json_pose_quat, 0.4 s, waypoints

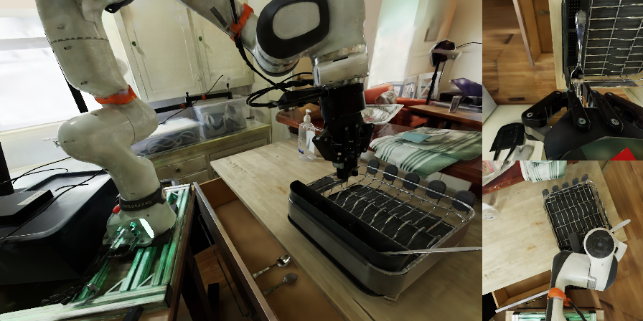R 511 -217 282, 6 -22 -97, 96 28 0, 23. Camera 282 -537 497, 6 90 -44, 99 -11 -11
{"arm": {"position": [0.511, -0.217, 0.282], "rotation": [0.092, 0.595, 0.795, -0.070], "gripper": 0.023}}

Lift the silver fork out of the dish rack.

{"arm": {"position": [0.486, -0.052, 0.221], "rotation": [-0.082, 0.558, 0.824, 0.056], "gripper": 0.000}}
